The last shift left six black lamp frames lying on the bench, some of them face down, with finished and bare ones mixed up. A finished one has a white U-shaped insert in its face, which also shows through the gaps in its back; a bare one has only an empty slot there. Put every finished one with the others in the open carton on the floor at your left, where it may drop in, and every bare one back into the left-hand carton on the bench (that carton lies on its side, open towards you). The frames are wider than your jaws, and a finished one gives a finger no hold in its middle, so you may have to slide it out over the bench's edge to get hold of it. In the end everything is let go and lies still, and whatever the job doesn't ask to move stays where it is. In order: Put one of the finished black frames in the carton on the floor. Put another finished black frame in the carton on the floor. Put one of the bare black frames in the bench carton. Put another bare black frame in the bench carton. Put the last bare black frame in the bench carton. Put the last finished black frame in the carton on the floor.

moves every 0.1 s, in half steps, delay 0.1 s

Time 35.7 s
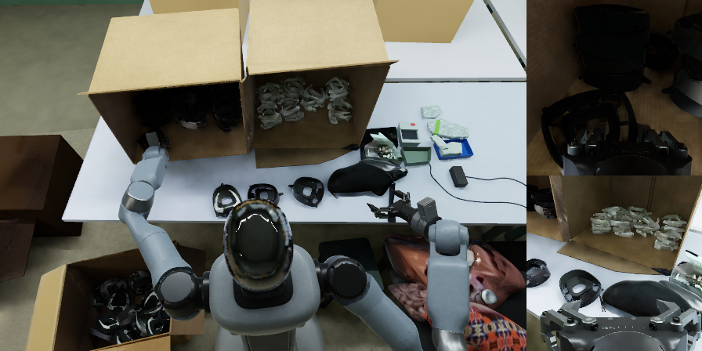C558 R595760390462558572588497548103e605736247 L363813503478558578597500526042e390727365

L504504498
L504504498
L502504498
L502504498
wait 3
L502502498500500500534
L502502498500500500534
L496496498500498500528
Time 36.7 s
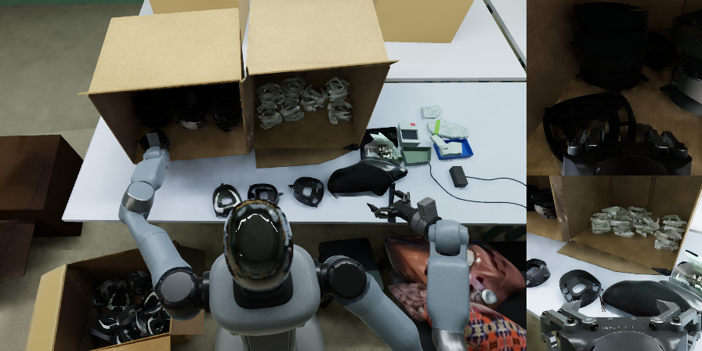C558 R595760390462558572588497548103e605736247 L365814503479559578597500525064e389727364

L490488499500498500511
L501460478
L509432456
L519416449
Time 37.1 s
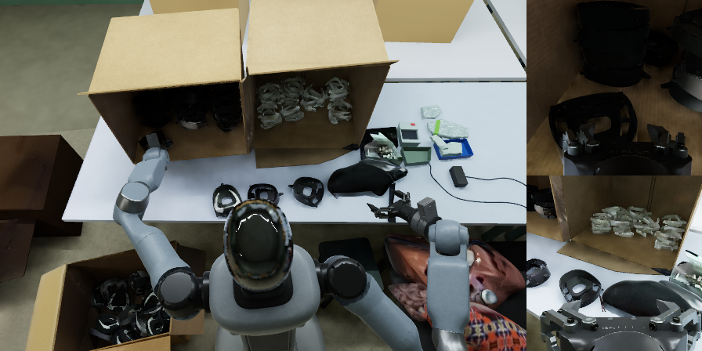C558 R595760390462558572588497548103e605736247 L363809497477559578596501528074e384721361

L535420448e443418448
L528450470e472448472
L512476493
L504496500
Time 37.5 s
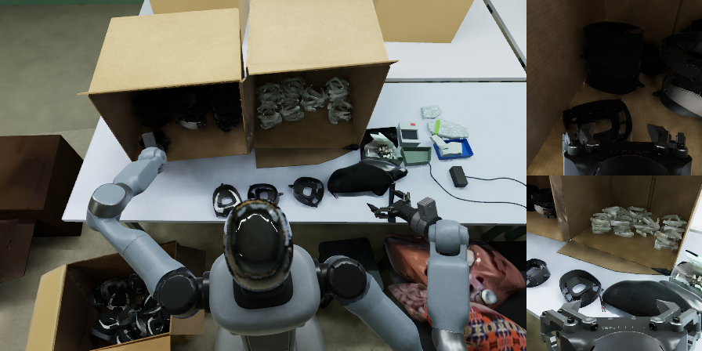C558 R595760390462558572588497548103e605736247 L368800490479559578597500526074e375711354

L498492504
L496492504
L496492504
L498494504
L498496502
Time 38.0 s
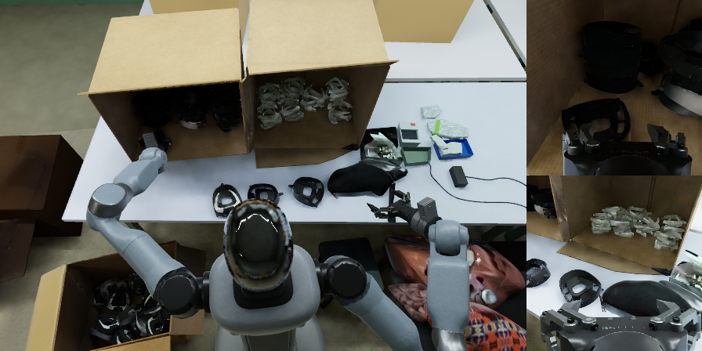C558 R595760390462558572588497548103e605736247 L367799491479559578596500526074e375710354

hold
hold
L542508503498506500500e507502508
L658532506490522499500e526506528
L813558493482544497500e555514553
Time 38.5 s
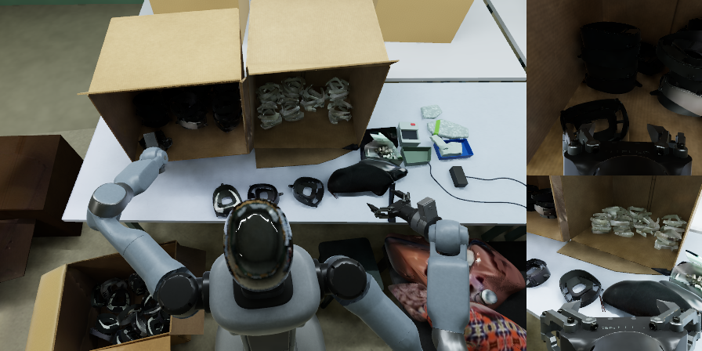C558 R595760390462558572588497548103e605736247 L377800491481560578598502522074e378711356

L745548487486534495500e542512539
L794550450484544497500e553518543
L881546397480560503500e577526557
L836534411484552497500e569520548
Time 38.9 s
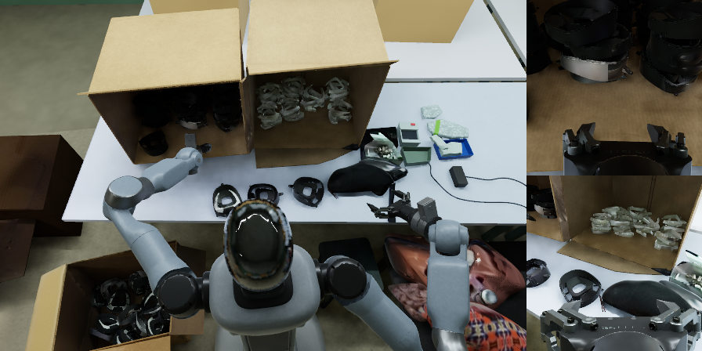C558 R595760390462558572588497548103e605736247 L443810483507570571599503488074e389714365

L815516367488552497500e570522540
L818500321492560503500e582526541
L786496343490554497500e572522535
L710484345494544498500e559520524
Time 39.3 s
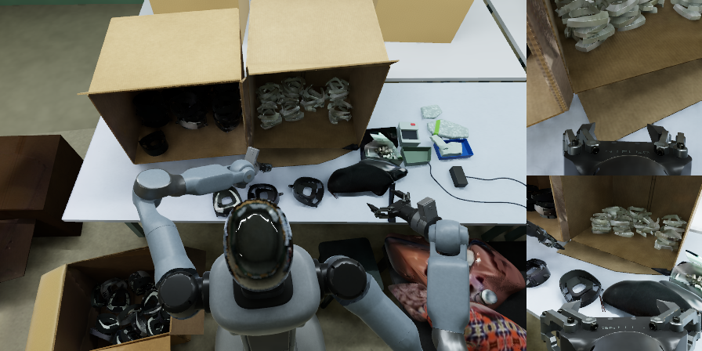C558 R595760390462558572588497548103e605736247 L506810453534574558587499451074e405718374

L671474356500538502500e555518519
L680474349498540496500e559518520
L566490432500516498500e520510505
L502500492
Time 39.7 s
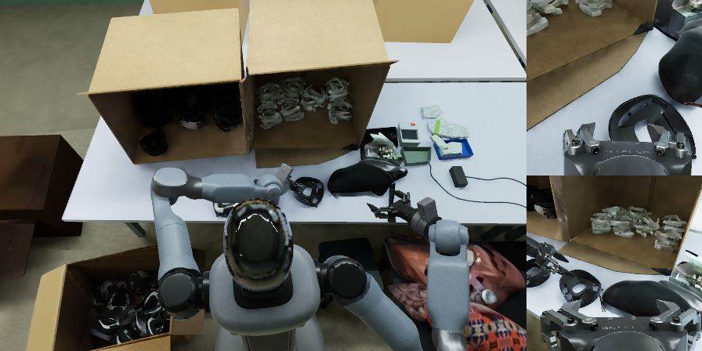C558 R595760390462558572588497548103e605736247 L531806433544574551576500435074e414721378

hold
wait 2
L504522500
L508542504
L506534502
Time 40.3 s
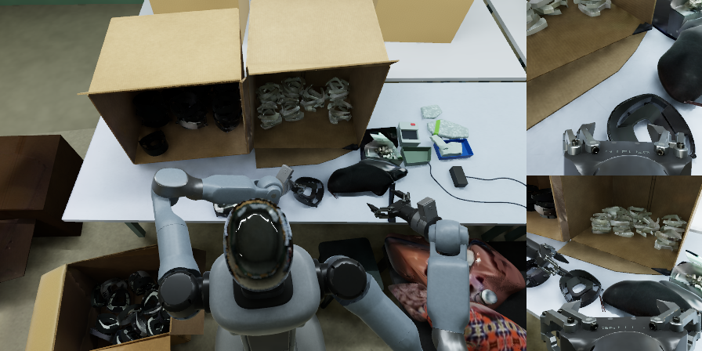C558 R595760390462558572588497548103e605736247 L532810433544574552576500435074e415722378

L504528504
L508528506
L506536502e522504505
L504522502e516494505
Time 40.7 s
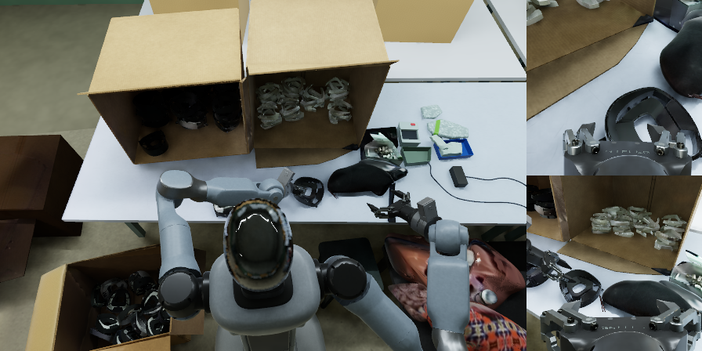C558 R595760390462558572588497548103e605736247 L533816433544574551576500435074e417725378

L502512508
L505510510500498500500
L505514508
L506516504
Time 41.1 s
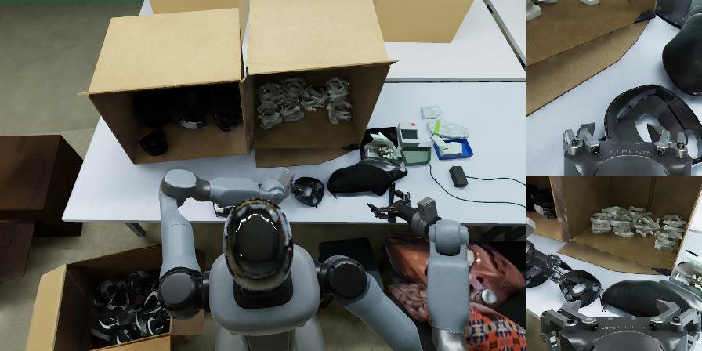C558 R595760390462558572588497548103e605736247 L533818434543574552576500436074e420725379

L504516504
L506516504
L506512504e514494503
L504506502e510492503
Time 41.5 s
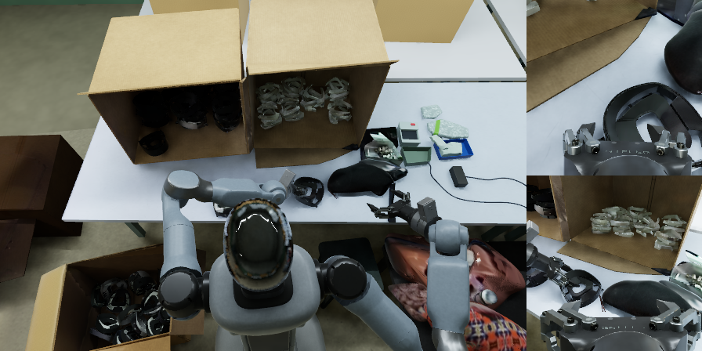C558 R595760390462558572588497548103e605736247 L534821435543574551577500436074e422727379

hold
hold
hold
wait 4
L500500500500500500460
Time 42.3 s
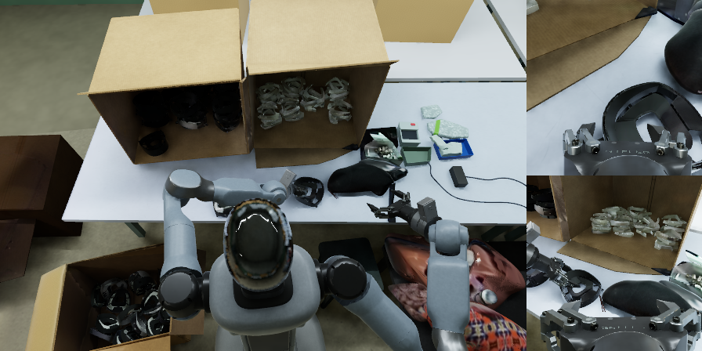C558 R595760390462558572588497548103e605736247 L535821436543574552577500436074e422726379

L500500500500500500460
L500500500500500500466
L498500500500500500480
L498500500500500500480
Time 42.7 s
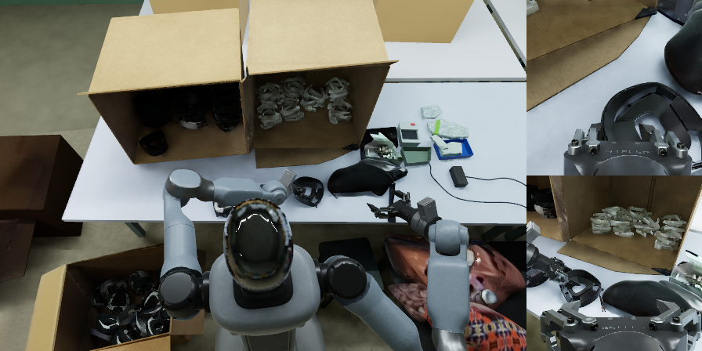C558 R595760390462558572588497548103e605736247 L535821436543574552577500436052e422725379

L500500500500500500480
L500454500
L498406500
L481396511502496498490
L461424514500494498490
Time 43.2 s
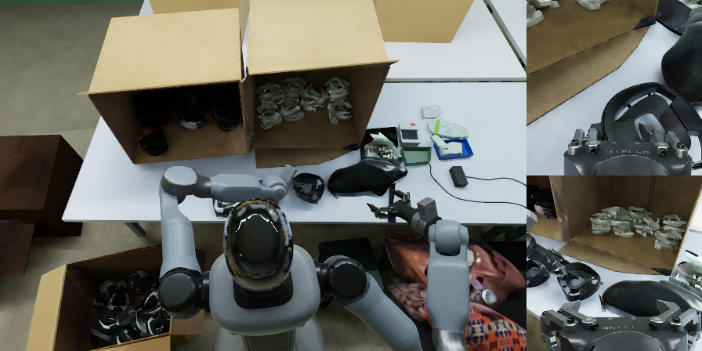C558 R595760390462558572588497548103e605736247 L534810436543574552577500436052e420720379

L441468514500490500490
L437484520502490500490
L435500516500490500490
L433498522500488500490
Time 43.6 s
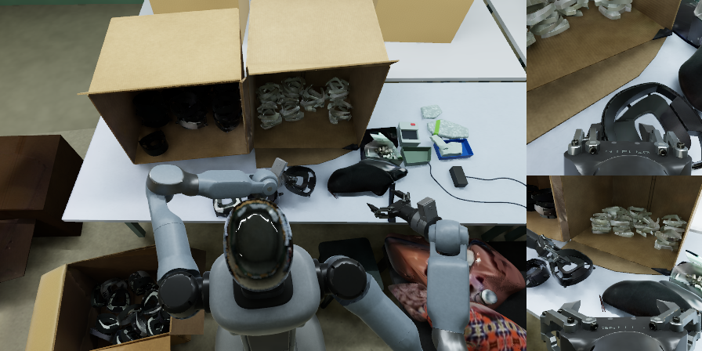C558 R595760390462558572588497548103e605736247 L522804440539574555581500442052e411715377

L433496520500488500490
L433496520500490500490
L433498520500490500490
L433498520500488498490
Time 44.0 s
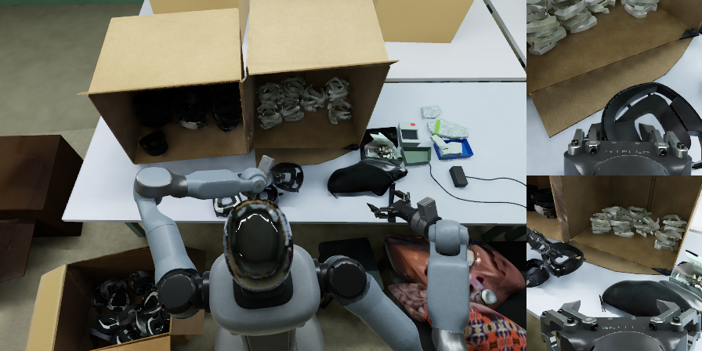C558 R595760390462558572588497548103e605736247 L506803445534574558586500449052e401714373

L433498520500488498490
L433498520500490500490
L435496522500490500490
L433496522500488500490
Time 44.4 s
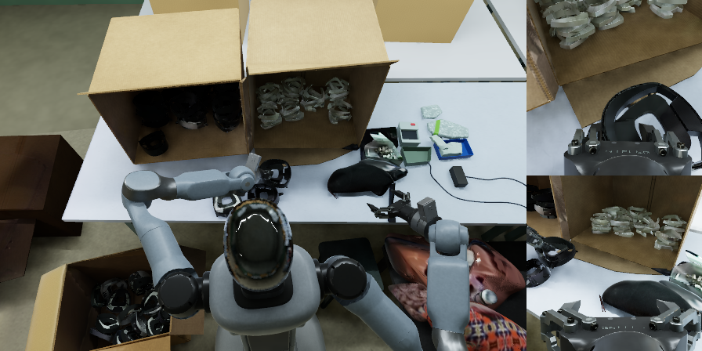C558 R595760390462558572588497548103e605736247 L493803449530574561590500456052e394713369

L431498520500488500490
L431498520500488500490
L433496522500490500490
L435496522500490500490
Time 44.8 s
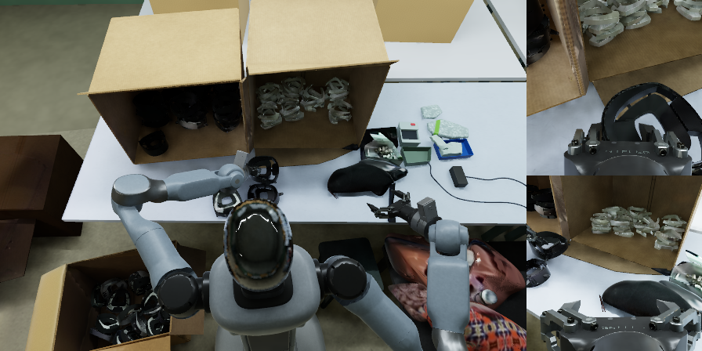C558 R595760390462558572588497548103e605736247 L479803453525574562593500463052e388712365

L428496524500488500490
L428498524500488500490
L428498524500488500490
L430498524500488500490
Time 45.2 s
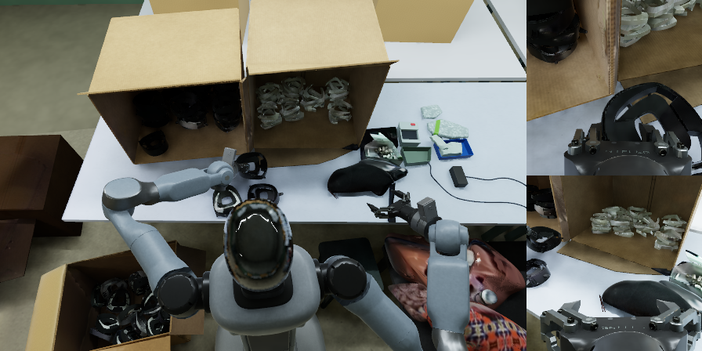C558 R595760390462558572588497548103e605736247 L465803457520574564596500471052e383712361

L429498522500488500490
L429498522500488500490
L428498524500488500490
L430496524500488500490
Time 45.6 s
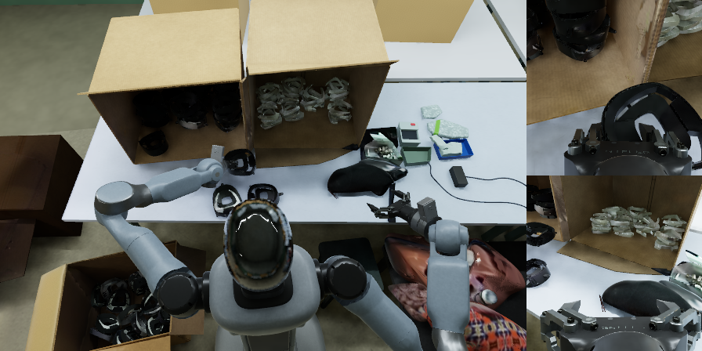C558 R595760390462558572588497548103e605736247 L453803461515574565597500477052e379711357

L426496523500488500490
L426496523500488500490
L428498526500486500490
L430500528500488500490
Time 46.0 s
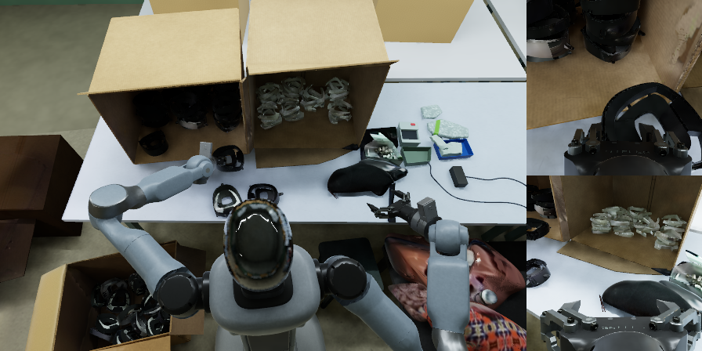C558 R595760390462558572588497548103e605736247 L438802466509574566599500486051e376711354

L434504536500488500490
L433508542500486500490
L447514549500486500490
L458516556500486500490
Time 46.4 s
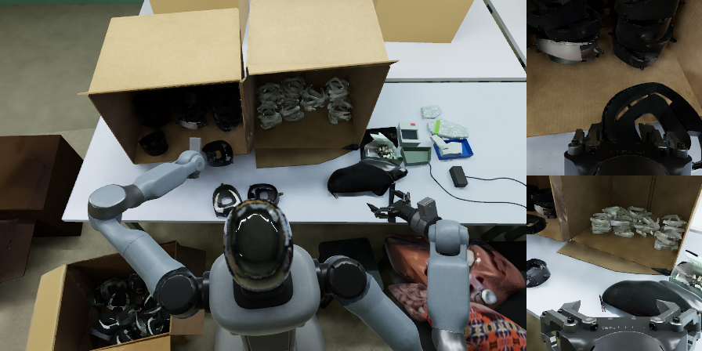C558 R595760390462558572588497548103e605736247 L425804474503574567600500495051e377712356

L470520562500486498490
L476522565500486500490
L482526565500486500490
L486526567500486500490
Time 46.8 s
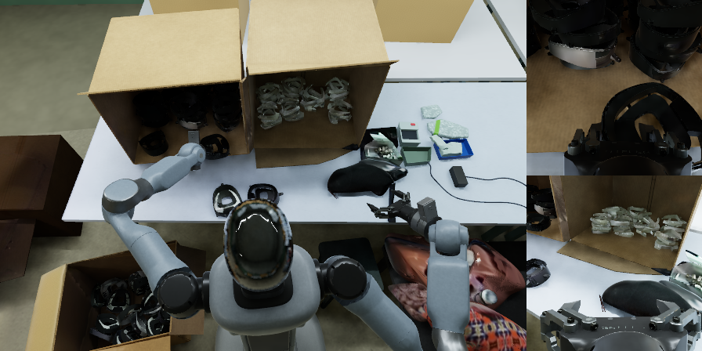C558 R595760390462558572588497548103e605736247 L422808487497574567600500504051e384716362

L487516541500492500490
L488514535502492500490
L490518537500492500490
L500522538500494500490
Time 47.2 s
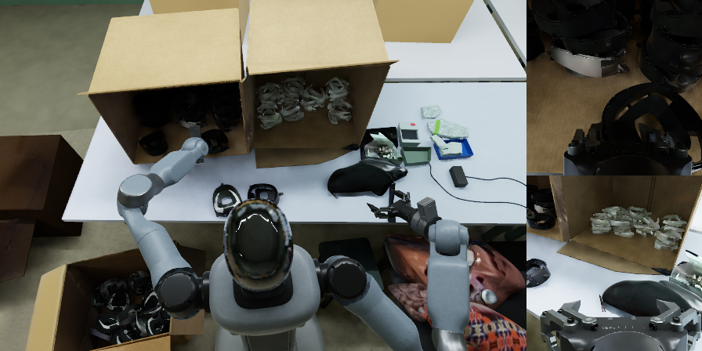C558 R595760390462558572588497548103e605736247 L420812495494574567600500509051e392720367

L495512524
L489514513e521498511
L495520510500498498490e523498513
L497516512
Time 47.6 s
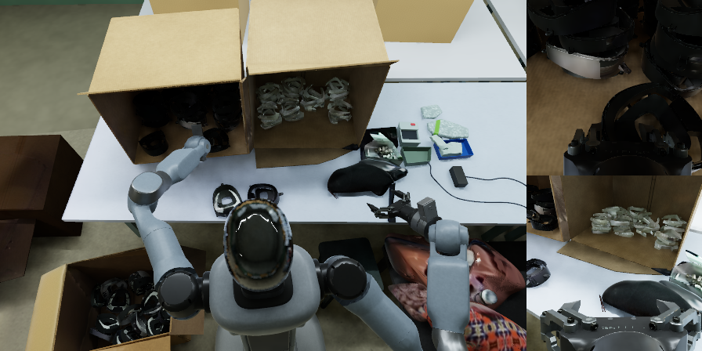C558 R595760390462558572588497548103e605736247 L420815499493574567599500511051e398722371

L495512512
L496516508
L500518506
L500516506
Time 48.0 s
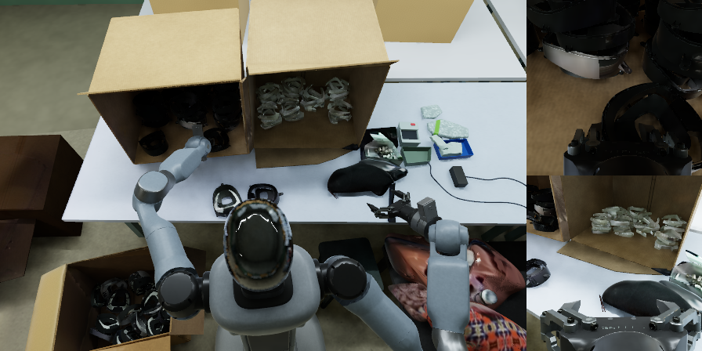C558 R595760390462558572588497548103e605736247 L419817501493574567599499511051e401723372

L498516504
L498510502
L500506500e510496505
Le508494504
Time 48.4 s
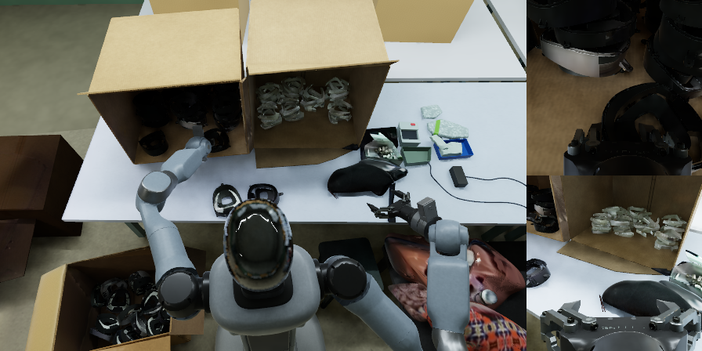C558 R595760390462558572588497548103e605736247 L419819502493574567599499512051e402724373

hold
hold
hold
L500502498498498500520
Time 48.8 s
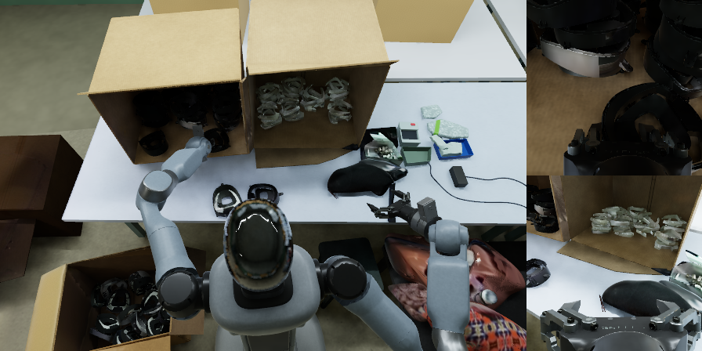C558 R595760390462558572588497548103e605736247 L419819502493574567599500512051e403724373

L500500498500498500520
L502498498500500500517
L500498496500500500506
L497470482
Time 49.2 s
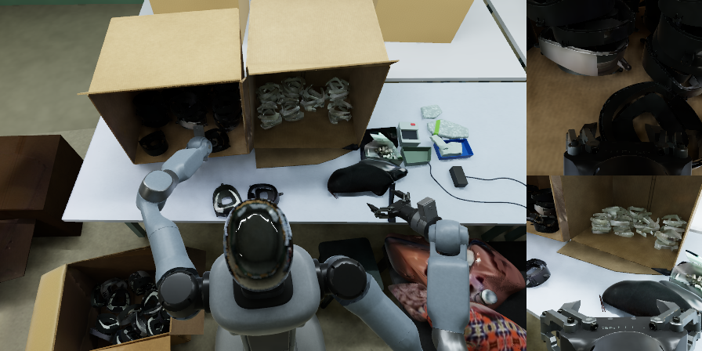C558 R595760390462558572588497548103e605736247 L420820501493574567599500512070e401722372

L498444468
L508424462e451432477
L519426459e455436477
L514456473
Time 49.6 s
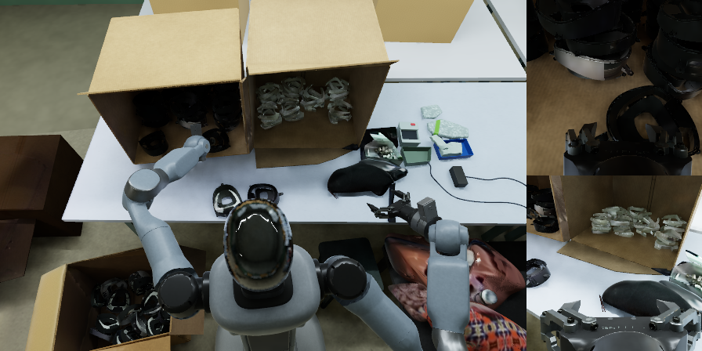C558 R595760390462558572588497548103e605736247 L419809495491574567599500513070e395715370

L505486490
hold
hold
hold
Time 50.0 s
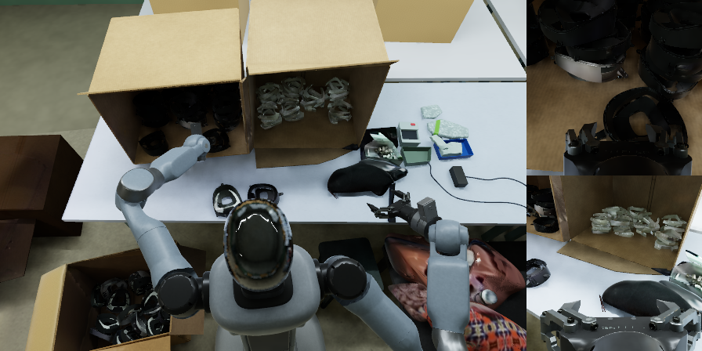C558 R595760390462558572588497548103e605736247 L421805493492574567599500512070e392710368

L512496499502506502500e500494500
L552484495506522504500e498482498
L609472485512544507500e498466498
L659470458514566507500e498452494
L692482410510582507500e497442492
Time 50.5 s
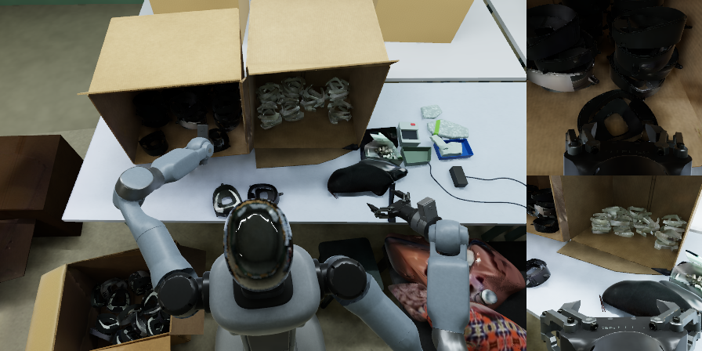C558 R595760390462558572588497548103e605736247 L440801490510568572598504482070e392705367

L704496352506592506500e495436488
L693512298498596506500e497432484
L664528252490596505500e497434482
L620528237486588505500e497440480
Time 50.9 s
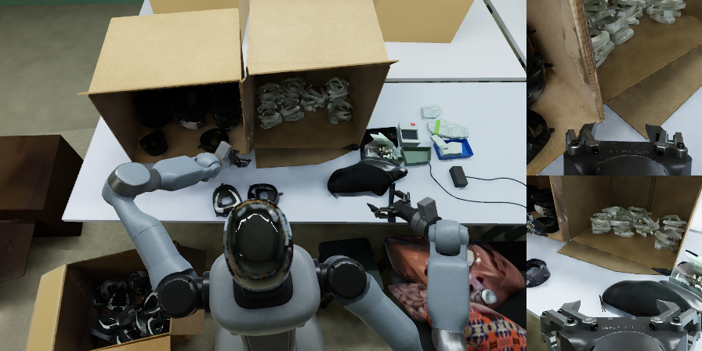C558 R595760390462558572588497548103e605736247 L479802452551569551564508424070e392693365

L576526248484576503500e497450480
L543516292484558501500e497460484
L518508371490534501500e499476490
L507500450496512502500e498488494
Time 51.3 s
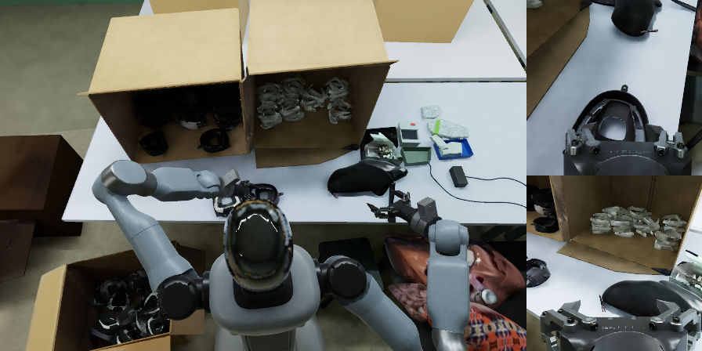C558 R595760390462558572588497548103e605736247 L490807411565574518527500404070e391685362

L501498490
hold
L500496502
L500496502
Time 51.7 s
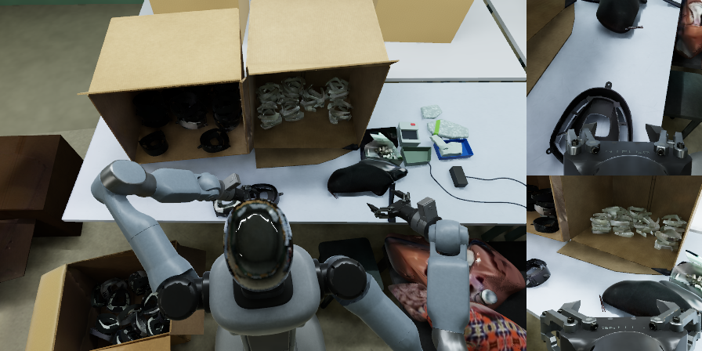C558 R595760390462558572588497548103e605736247 L490807409565574517526500403070e391685362

L500496502
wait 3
L508520502
L514536503
L514544501
